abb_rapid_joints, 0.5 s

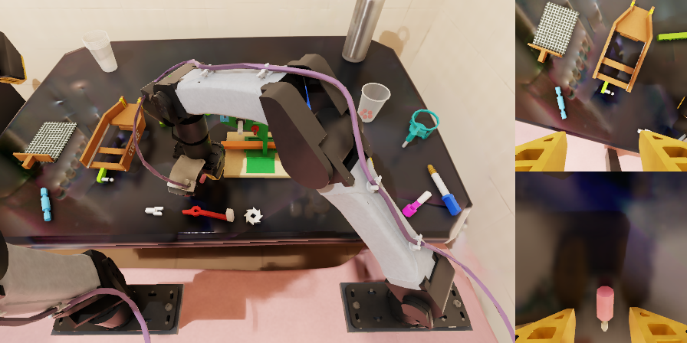R joints 53 140 118 -68 0 -111, 284 129 15, 0 0 -100, 28 96 0, 32. L joints 30 76 96 -84 7 12, 243 370 308, 44 12 -89, 28 -96 1, 43. Camera -81 11 547, 57 -1 -82, -1 -100 0
T_ROB_R: MoveAbsJ [53.1,140.5,118.4,-67.9,-0.1,-110.7], vmax, fine, tool0;
T_ROB_R: g_MoveTo 32.0;
T_ROB_L: MoveAbsJ [30.5,75.8,96.0,-83.6,6.8,12.3], vmax, fine, tool0;
T_ROB_L: g_MoveTo 42.8;

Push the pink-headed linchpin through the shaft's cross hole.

T_ROB_R: MoveAbsJ [53.1,140.7,118.4,-67.9,-0.1,-110.6], vmax, fine, tool0;
T_ROB_R: g_MoveTo 0.0;
T_ROB_L: g_MoveTo 43.7;
